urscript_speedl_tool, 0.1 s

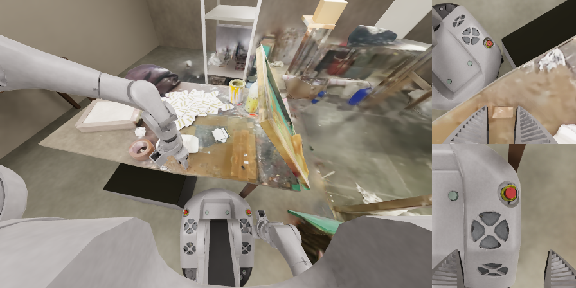R 253 939 -8, 0 100 4, 100 0 0, 119. L -167 594 275, 0 100 0, -76 0 65, 39. Base. Head 0 55. Camera 609, 1 82 57, 100 -1 0

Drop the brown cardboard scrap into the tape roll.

speedl(in_tool([0.000, 0.000, 0.000, 0.00, 0.00, 0.00]), a=5) # right
rq_move(3) # right
speedl(in_tool([0.000, 0.000, 0.000, 0.00, 0.00, 0.00]), a=5) # left
rq_move(182) # left
set_base([0.000, 0.000, 0.00])
set_head([0.00, 0.00])
